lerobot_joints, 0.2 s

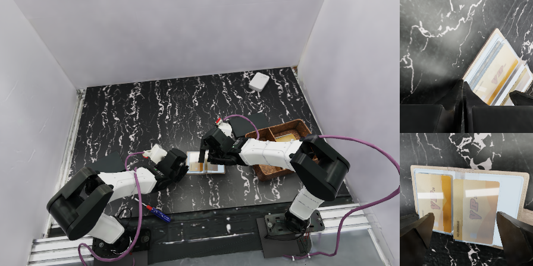R joints 46 94 50 -12 13 51, 272 -40 41, 54 24 -81, -6 -95 -31, 79. L joints -48 88 34 0 -21 -83, 252 69 18, 63 -18 -76, 49 -67 56, 0. Camera -143 26 891, 54 -4 -84, -10 -99 -2
{"right_j1.pos": 46.1, "right_j2.pos": 93.9, "right_j3.pos": 50.0, "right_j4.pos": -11.9, "right_j5.pos": 12.6, "right_j6.pos": 51.1, "right_grip.pos": 87, "left_j1.pos": -47.7, "left_j2.pos": 87.6, "left_j3.pos": 33.5, "left_j4.pos": 0.5, "left_j5.pos": -20.5, "left_j6.pos": -83.5, "left_grip.pos": 0}

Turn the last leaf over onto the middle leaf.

{"right_j1.pos": 46.0, "right_j2.pos": 91.6, "right_j3.pos": 51.4, "right_j4.pos": -12.1, "right_j5.pos": 10.3, "right_j6.pos": 51.4, "right_grip.pos": 86, "left_j1.pos": -47.6, "left_j2.pos": 88.8, "left_j3.pos": 33.5, "left_j4.pos": 0.0, "left_j5.pos": -20.7, "left_j6.pos": -83.2, "left_grip.pos": 0}
